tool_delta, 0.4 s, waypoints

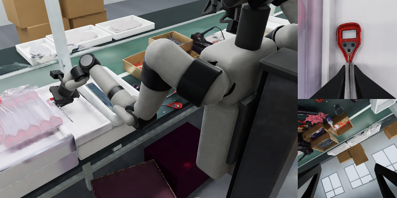R 242 292 960, -52 63 57, -85 -41 -32, 89. L -370 617 842, -50 85 19, 71 28 65, 14. Camera 726, 0 57 82, 100 0 0

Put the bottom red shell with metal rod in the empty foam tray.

R500500500500500500499 L517493477498501503508
